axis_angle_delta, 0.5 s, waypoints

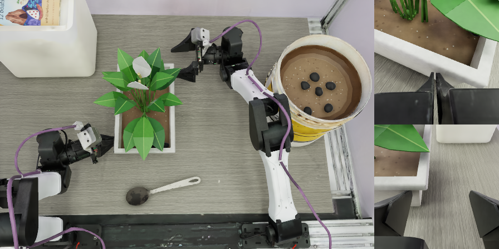R 533 -5 89, -1 100 -4, 100 1 0, 86. L 277 167 73, 43 -89 -17, -90 -44 1, 0. Camera 3 0 1054, 31 -4 -95, -1 -100 4

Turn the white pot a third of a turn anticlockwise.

right position: 0.7 4.1 -1.2; rotation: -0.26 0.29 -0.92 1.1; gripper: 8.6
left position: -1.1 -2.1 0.5; rotation: 0.20 -0.39 0.90 2.8
